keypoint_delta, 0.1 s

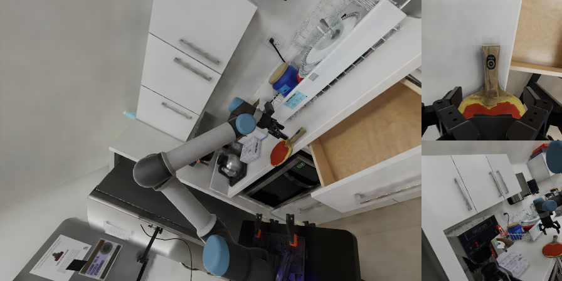R -25 425 762, -1 100 0, -32 -1 -95, 85. Camera 500, -29 15 95, 47 88 0

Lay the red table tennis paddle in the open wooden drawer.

R507508498494499483505499518
